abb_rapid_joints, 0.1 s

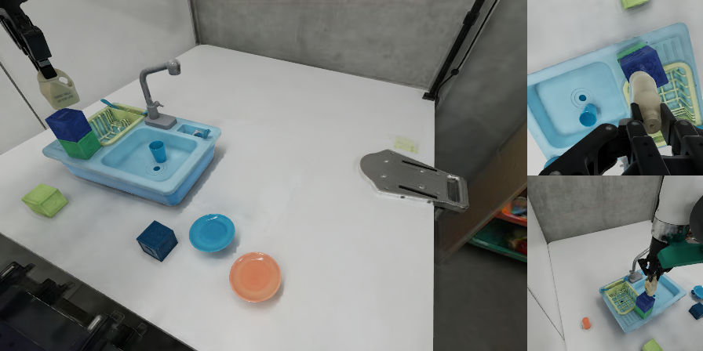R joints 6 9 21 -125 -4 134 46, 499 251 311, 2 1 -100, 27 96 2, 22. Camera 205 -344 543, 64 27 -72, 40 -91 2
MoveAbsJ [5.5,9.2,21.5,-124.7,-4.1,133.9,46.0], vmax, fine, tool0;
g_MoveTo 21.9;

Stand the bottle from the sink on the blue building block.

MoveAbsJ [6.5,10.1,21.9,-122.9,-4.4,131.4,47.9], vmax, fine, tool0;
g_MoveTo 0.4;
